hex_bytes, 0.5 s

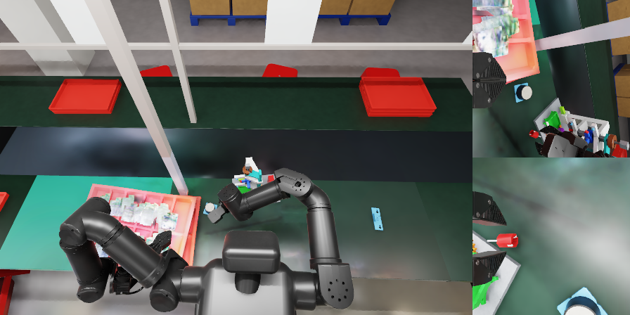R -6 1243 476, 20 97 15, -59 0 81, 36. L -302 1074 305, 31 60 74, 93 0 -38, 0. Camera 1319, -2 85 53, 100 2 0

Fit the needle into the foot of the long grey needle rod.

81381880A8007D97D9A818057FB7FB800800800FFF
